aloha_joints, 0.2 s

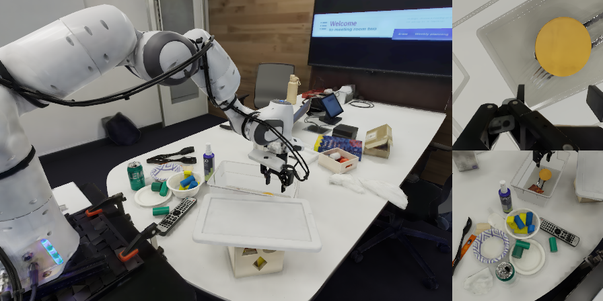R joints -10 66 -3 -74 4 142 -13, 715 -152 75, 3 0 -100, 5 100 0, 69. Camera 0 -570 635, 65 62 -44, 69 -73 -1
[-0.173, 1.150, -0.058, -1.294, 0.077, 2.476, -0.225, 0.79]

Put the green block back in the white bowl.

[-0.145, 0.921, -0.082, -1.468, 0.083, 2.371, -0.154, 0.48]
